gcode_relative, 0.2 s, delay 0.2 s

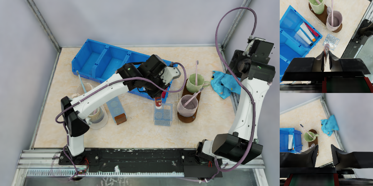R 310 -431 312, 67 -27 -69, -38 -92 -1, 49. L 247 -94 241, 24 -56 -79, -92 -40 1, 15. Camera -159 -26 964, 49 2 -87, 0 -100 -3

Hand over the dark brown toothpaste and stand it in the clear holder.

T1 G91 G1 X0.0 Y0.0 Z0.0 A0.0 B0.0 C0.0 S48.2
T2 G91 G1 X0.0 Y0.0 Z0.0 A0.0 B0.0 C0.0 S0.0
